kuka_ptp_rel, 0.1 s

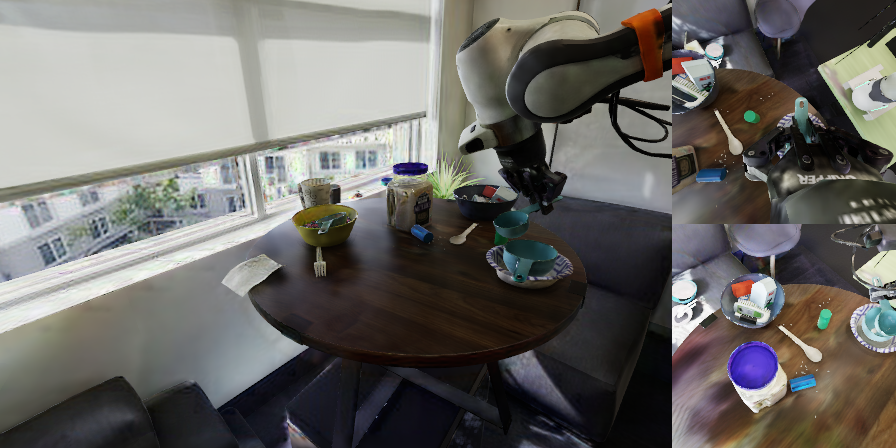R joints 0 -3 6 -113 -24 91 -52, 466 -65 136, -25 -44 -86, -89 46 2, 19. Camera 295 642 374, 68 -63 -37, -70 -71 -7

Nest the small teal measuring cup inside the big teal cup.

PTP_REL {A1 -0.01, A2 -0.10, A3 -0.04, A4 -0.22, A5 -0.14, A6 -0.24, A7 0.06}
GRIP(0.3)
